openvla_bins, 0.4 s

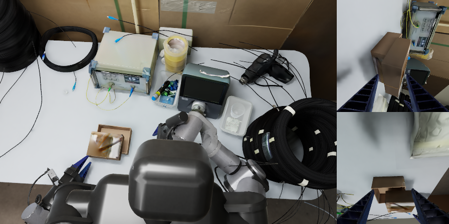R -64 132 1129, -42 27 87, -12 93 -35, 68. L -347 209 1145, 39 -70 60, 2 -65 -76, 53. Camera 1224, 0 -36 -93

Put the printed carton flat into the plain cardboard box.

84 133 127 129 128 128 157 111 108 131 97 134 141 79
